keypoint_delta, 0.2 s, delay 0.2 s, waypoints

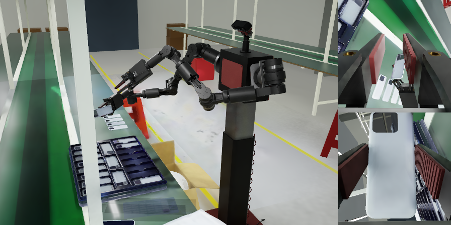R -434 715 1978, -40 11 -91, 25 97 1, 54. L -282 504 1760, -76 63 17, -50 -73 47, 22. Camera 871, 0 34 94, 100 0 0

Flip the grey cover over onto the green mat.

R481524613491574504472556553 L500500500498497502502504498
